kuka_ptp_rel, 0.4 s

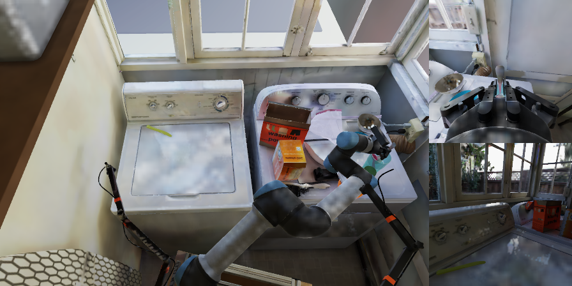R joints -232 -24 37 -162 -114 14, 648 -778 188, 15 -87 -47, -98 -17 0, 13. Camera -60 4 1242, 58 1 -81, 0 -100 -1

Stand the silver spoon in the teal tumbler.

PTP_REL {A1 -0.03, A2 -0.17, A3 -0.07, A4 0.47, A5 0.14, A6 0.06}
GRIP(0.0)
